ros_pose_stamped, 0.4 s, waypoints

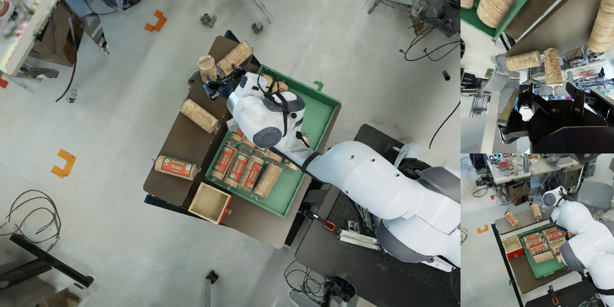R 880 -71 264, 68 -43 -60, 54 84 1, 84. Camera 655 237 1225, 6 -11 -99, -85 -52 0
pose: {position: {x: 0.8799, y: -0.0715, z: 0.2642}, orientation: {x: 0.253, y: 0.857, z: -0.121, w: 0.433}}
gripper: {position: 0.0838}

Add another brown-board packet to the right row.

pose: {position: {x: 0.8943, y: -0.0531, z: 0.2600}, orientation: {x: 0.228, y: 0.854, z: -0.122, w: 0.451}}
gripper: {position: 0.0842}
